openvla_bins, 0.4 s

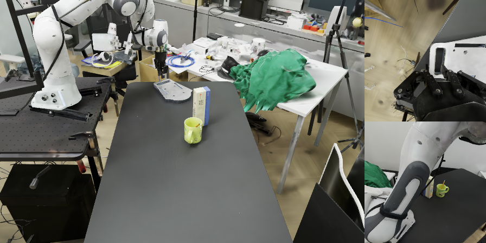R -134 -293 1822, -2 82 58, 56 49 -67, 38. Camera 876, 0 -82 -58

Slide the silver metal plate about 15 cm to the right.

128 141 137 128 128 128 112
